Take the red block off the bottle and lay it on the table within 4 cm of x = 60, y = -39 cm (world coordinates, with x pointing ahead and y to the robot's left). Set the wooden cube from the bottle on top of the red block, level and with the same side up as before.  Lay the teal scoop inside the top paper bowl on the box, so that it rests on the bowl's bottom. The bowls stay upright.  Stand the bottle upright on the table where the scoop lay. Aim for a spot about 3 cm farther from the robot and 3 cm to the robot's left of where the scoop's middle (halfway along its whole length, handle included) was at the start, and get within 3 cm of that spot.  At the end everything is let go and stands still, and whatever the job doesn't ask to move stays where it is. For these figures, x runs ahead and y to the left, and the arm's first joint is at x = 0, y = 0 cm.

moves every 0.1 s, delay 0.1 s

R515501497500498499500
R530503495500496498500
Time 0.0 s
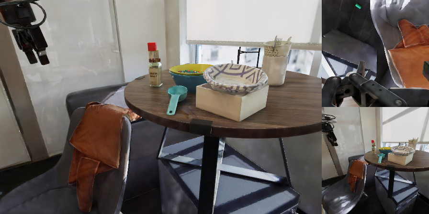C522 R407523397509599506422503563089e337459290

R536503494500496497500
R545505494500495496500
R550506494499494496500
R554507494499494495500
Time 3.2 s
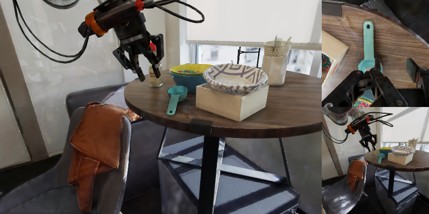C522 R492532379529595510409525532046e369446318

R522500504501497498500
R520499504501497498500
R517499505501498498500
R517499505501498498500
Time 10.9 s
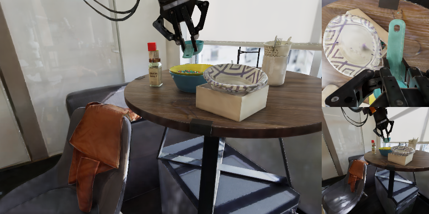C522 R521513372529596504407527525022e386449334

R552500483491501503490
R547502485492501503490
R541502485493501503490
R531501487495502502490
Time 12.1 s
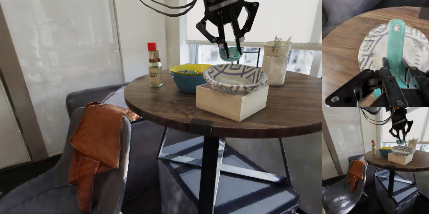C522 R541518366527596492406528522022e406460348

R502507493499502501490
R502505493
R502503493
R502501493
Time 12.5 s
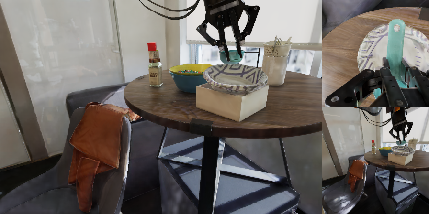C522 R541519366526596492406527522022e406460348

R502500493
R502500493
R502500494
R501500496
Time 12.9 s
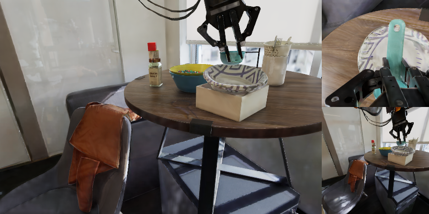C522 R542519365526596492406527522022e406460348

hold
hold
hold
hold
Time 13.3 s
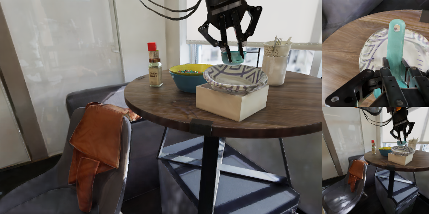C522 R542519365526596492406527523022e407460348

hold
hold
hold
hold
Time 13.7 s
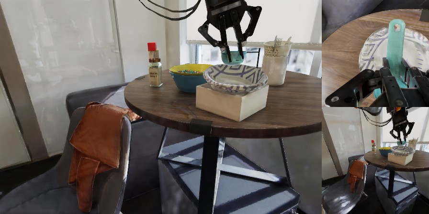C522 R542519365526596491407527523022e407461348

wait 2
R500509498
R501516497
R501518497
R501520498
R501519499
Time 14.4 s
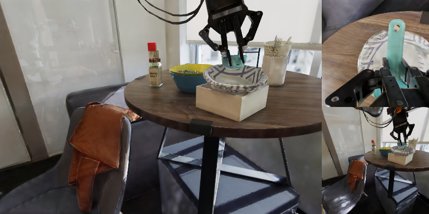C522 R542523364524597490406526523022e407461348

R501517500
R501513501
R501512501
R501511501
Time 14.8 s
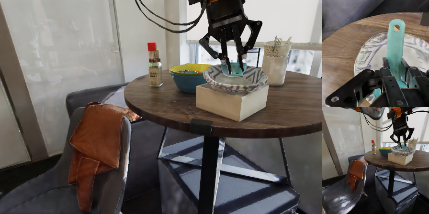C522 R542527363523597490406525523022e408462349

R501511501
R501511501
R501511501
R501509501
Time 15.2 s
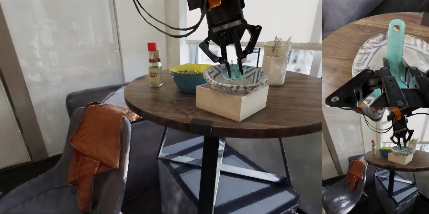C522 R542529363523597490406525523022e408462349

R501506501
R501504501
R501503501
R501503501
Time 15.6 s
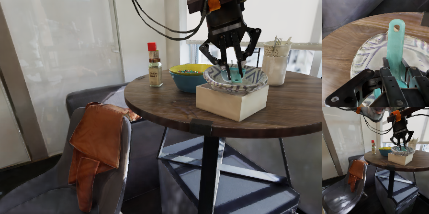C522 R542530363523597490406525523022e408462349

R501503501
R500503501502499498520
R498501501501500499520
R497499501501500500520
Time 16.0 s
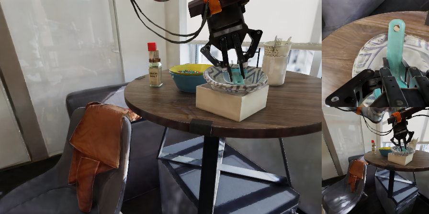C522 R543531363526596490407527523031e408462349

R496498501501500500511
R496497501
R497498501
R498500501
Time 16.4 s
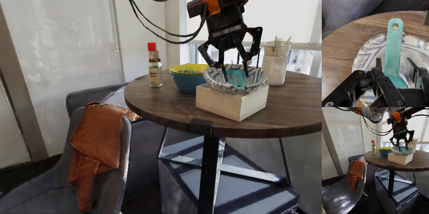C522 R542530363526596491407527523042e407461348

hold
hold
hold
hold
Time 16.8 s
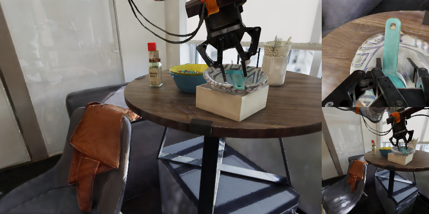C522 R542531364525596491407527523042e407461348

hold
R502500499
R502500499
R502500499
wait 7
R499483502
R496465503
R487450513505498502500
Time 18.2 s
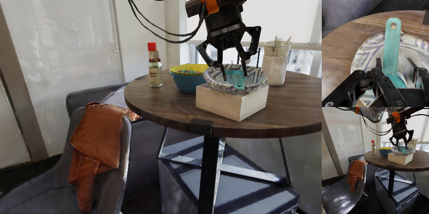C522 R542529364526596491407528523042e406460348

R475442521511496504500
R467449530514494505526
R462459536516493505526
R460470538515492506522
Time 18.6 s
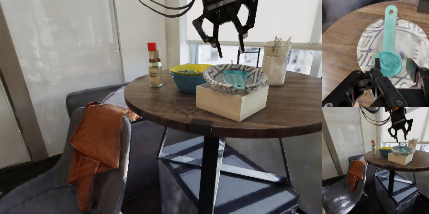C522 R539513371527596501406526524055e403458346

R459480540515492506513
R458487541514492506500
R456491542515491506500
R454493542515491506500
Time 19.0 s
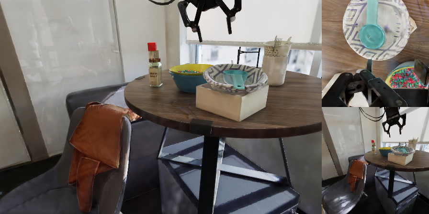C522 R531508383524596515405520523068e399455343

R454494542515491505500
R455494542515491505500
R456494542515491504500
R458494543516492503500
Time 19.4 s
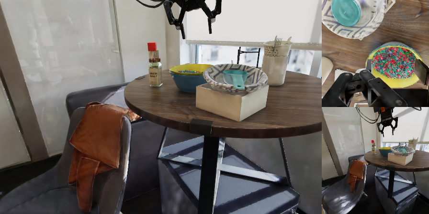C522 R521507395518594528403513519068e394453341

R459495542516492502500
R459495542516492502500
R458494542515492502500
R458494542515492501500
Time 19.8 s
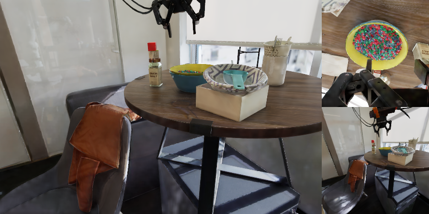C522 R513507408514590542402508516068e390451340

R458493542515492501500
R458493542515492501500
R459493541515493501500
R461493538515493501500
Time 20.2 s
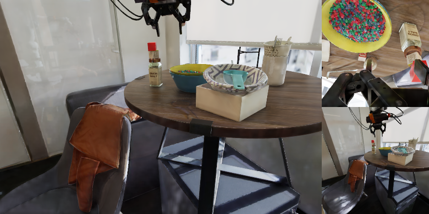C522 R504506421509584554401503512068e387449338

R464493534513493501500
R468493528512494500500
R474493521509495499500
R477493518508495499500
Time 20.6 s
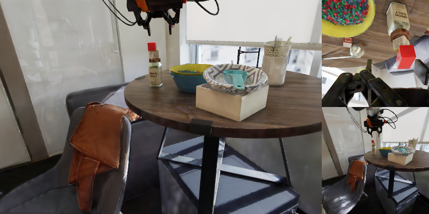C522 R497505430506578563400500508068e385449338

R479493516507495499500
R481493514507496499500
R482494513506496499500
R483494511506496499500
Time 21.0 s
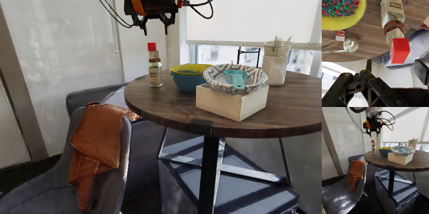C522 R494505433504575566400499507068e384448337

R484494509505496499500
R485493509505497498500
R485493510505497498500
R484493510505497498500
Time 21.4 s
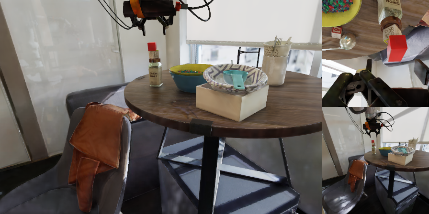C522 R493505436503573568400499506068e384448337

R485493507504497499500
R487493505504497498500
R489493503503497498500
R489493503503497498500
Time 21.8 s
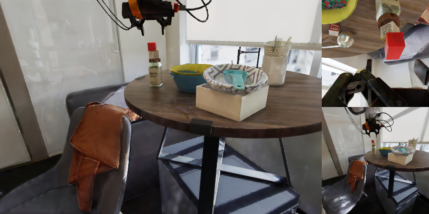C522 R492505437503573569400499506068e383448337

R489494503503497498500
R490494503503497498500
R491495502502498499500
R494496500
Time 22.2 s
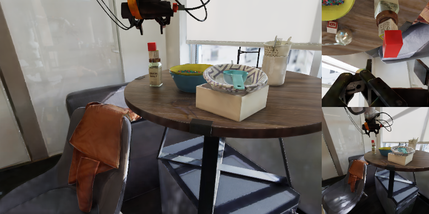C522 R490504438502571570400500504068e382448337

R497498499
hold
R502501499
R502501499
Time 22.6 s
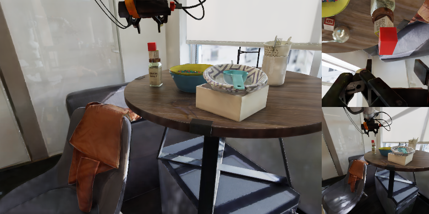C522 R488503437502571570400500503068e381448336

R502501500
R502501501
hold
hold
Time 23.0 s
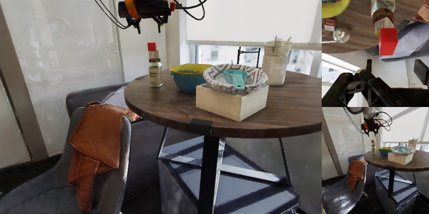C522 R489503437502571570400500503068e381448336

R502500501
R502500501
R502500501
R502500501
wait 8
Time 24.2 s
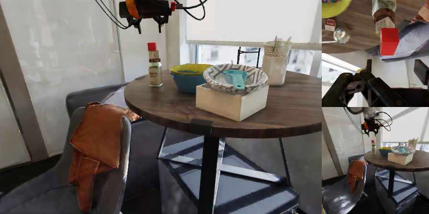C522 R489503438503571570400500503068e382448336

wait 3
R500511501
R500520502
R500523502
R500525504
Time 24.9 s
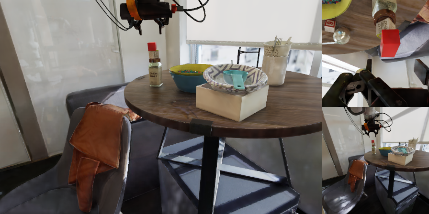C522 R490506438501571570400499504068e383448337

R500522504
R499519505
R498514504
R498512503
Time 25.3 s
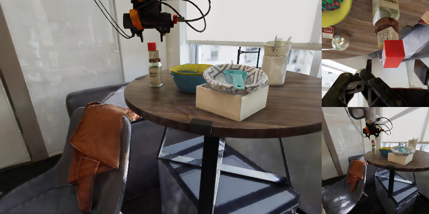C522 R490512440501572570400498504068e384449339

R497510503
R497510503
R497509502
R497509502
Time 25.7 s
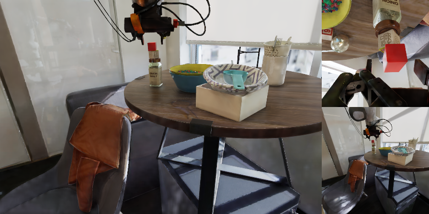C522 R490514441501571570400498504068e385449340

R497510502
R497508502
R497506501
R497504500
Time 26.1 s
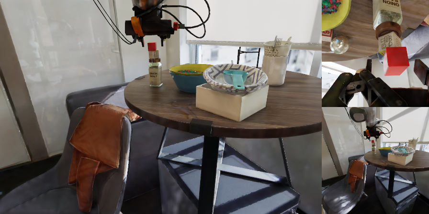C522 R491515442501571570400498504068e386449341

R497503500
R497503499
R496503499
R496501499501500499460
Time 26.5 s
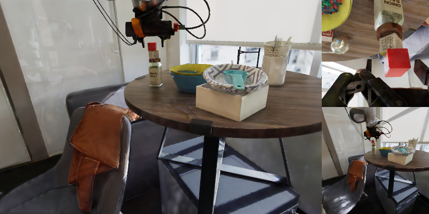C522 R491516442502571570400499504068e386449341

R495499499501500499460
R496497499501500499460
R496497498500500500460
R498497498500500500460
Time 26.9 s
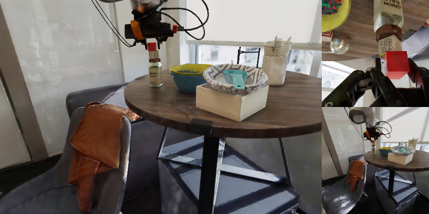C522 R490516442503571571400500503034e385449340

R499499499500500500466
R500500499500500500471
R501501500499500500471
R502501500499500500471
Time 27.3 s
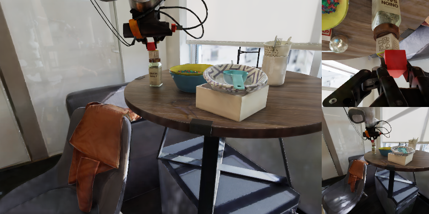C522 R489516442503571571400500503029e384449340

hold
hold
hold
hold
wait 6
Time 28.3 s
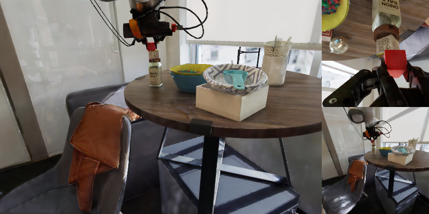C522 R489516441503571570400501503029e384449340

hold
hold
hold
hold
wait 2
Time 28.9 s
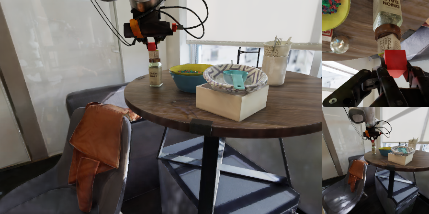C522 R490516442503571570400500504029e385449340

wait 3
R499489490500502500490
R500479480501505500490
R503478468501513500490
R504480458501520500490
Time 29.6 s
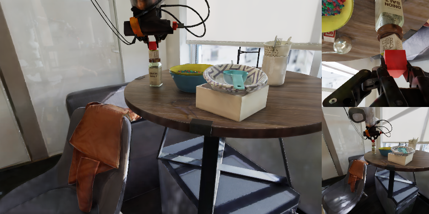C522 R492513439506572570400500508029e383448338

R504491452501525500490
R501502449501527500490
R501511448501528500490
R500516448501528500490
